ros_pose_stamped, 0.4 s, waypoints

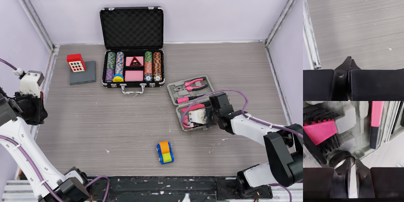R 316 -242 38, 55 9 -83, 82 13 56, 7. L 201 389 275, 66 -10 -75, -16 -99 0, 0. Camera -156 19 971, 49 2 -87, 0 -100 -2
right_pose: {position: {x: 0.3162, y: -0.2424, z: 0.0385}, orientation: {x: 0.621, y: 0.727, z: 0.224, w: 0.188}}
right_gripper: {position: 0.0069}
left_pose: {position: {x: 0.2014, y: 0.3895, z: 0.2753}, orientation: {x: 0.931, y: -0.075, z: 0.355, w: 0.026}}
left_gripper: {position: 0.0000}

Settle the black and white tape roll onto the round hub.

right_pose: {position: {x: 0.3032, y: -0.2476, z: 0.0683}, orientation: {x: 0.625, y: 0.727, z: 0.215, w: 0.186}}
right_gripper: {position: 0.0026}
left_pose: {position: {x: 0.2014, y: 0.3894, z: 0.2754}, orientation: {x: 0.931, y: -0.076, z: 0.356, w: 0.026}}
